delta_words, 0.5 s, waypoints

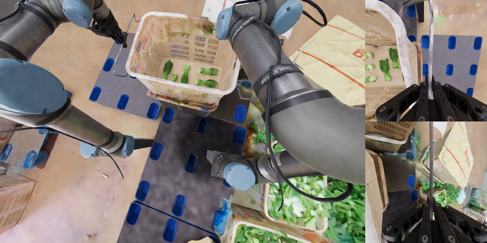R 404 538 427, 57 81 -17, 78 -59 -22, 9. L -420 553 595, -4 100 0, -96 -4 28, 10. Camera 1295, -8 98 17, 100 8 0

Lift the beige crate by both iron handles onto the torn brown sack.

R right 0 cw 1 close 9 L right 2 up 4 away 8 tipaway 1 cw 1 close 10
